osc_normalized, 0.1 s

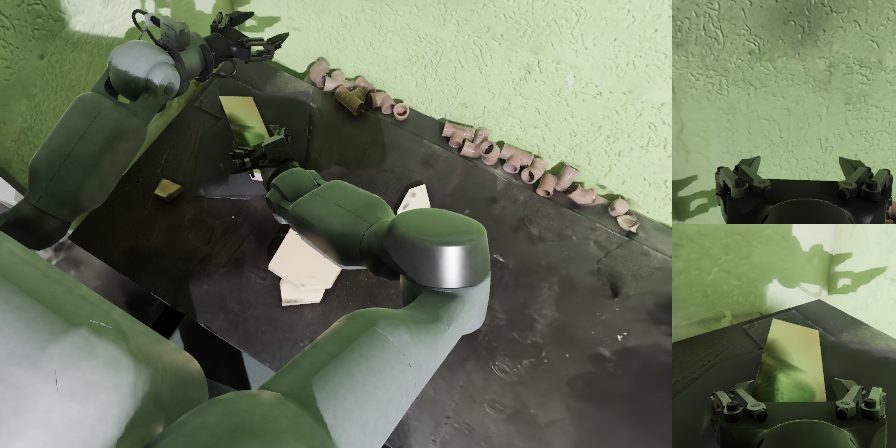R 520 214 20, 45 74 -50, 86 -52 1, 85. L 647 225 218, 94 -12 -30, -12 -99 1, 89. Camera 105 -247 872, 35 21 -91, 51 -86 0

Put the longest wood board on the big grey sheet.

[0.000, 0.000, 0.000, 0.000, 0.000, 0.000, 0.02, 0.000, 0.000, 0.000, 0.000, 0.000, 0.000, -1.00]
